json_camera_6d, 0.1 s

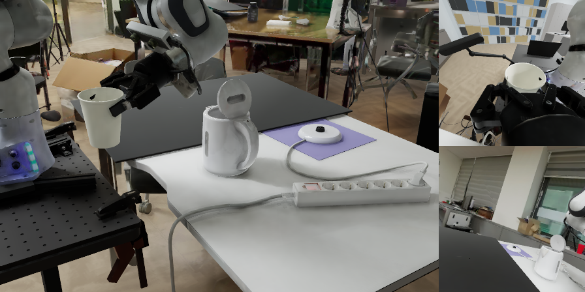R -241 -80 906, -70 57 -43, -68 -33 66, 82. Camera 525, 0 -91 -41
{"arm": {"position": [-0.241, -0.080, 0.906], "rotation": [-0.236, -0.752, -0.615, -0.677, -0.327, 0.660], "gripper": 0.082}}

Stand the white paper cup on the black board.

{"arm": {"position": [-0.235, -0.108, 0.930], "rotation": [-0.202, -0.744, -0.637, -0.792, -0.259, 0.554], "gripper": 0.083}}
